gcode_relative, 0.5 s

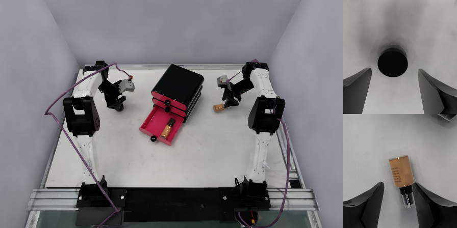R 456 -261 78, -5 69 -73, 100 3 -4, 41. L 464 293 61, 8 -40 -91, -97 -25 2, 71. Camera -147 7 965, 51 0 -86, 0 -100 0

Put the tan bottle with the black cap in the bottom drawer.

T1 G91 G1 X2.4 Y-2.3 Z-11.9 A1.1 B-0.9 C0.7 S39.7
T2 G91 G1 X0.0 Y0.0 Z0.0 A0.0 B0.0 C0.0 S71.2
